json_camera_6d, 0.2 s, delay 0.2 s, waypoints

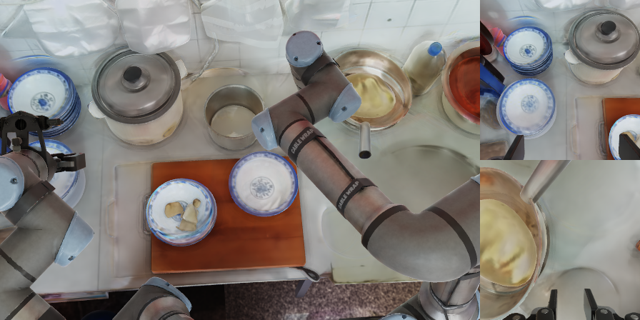R 193 -149 1499, 21 25 95, -72 69 -2, 28. L -368 -2 1166, -5 -12 99, 100 -5 4, 88. Camera 1519, 0 -37 -93
{"right": {"position": [0.193, -0.149, 1.499], "rotation": [0.659, 0.678, -0.326, -0.723, 0.690, -0.025], "gripper": 0.028}, "left": {"position": [-0.368, -0.002, 1.166], "rotation": [-0.047, -0.991, -0.123, 0.998, -0.053, 0.043], "gripper": 0.088}}

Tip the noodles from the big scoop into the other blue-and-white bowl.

{"right": {"position": [0.247, -0.168, 1.494], "rotation": [0.439, 0.867, -0.238, -0.893, 0.451, -0.005], "gripper": 0.029}, "left": {"position": [-0.368, -0.002, 1.166], "rotation": [-0.047, -0.991, -0.123, 0.998, -0.053, 0.043], "gripper": 0.088}}
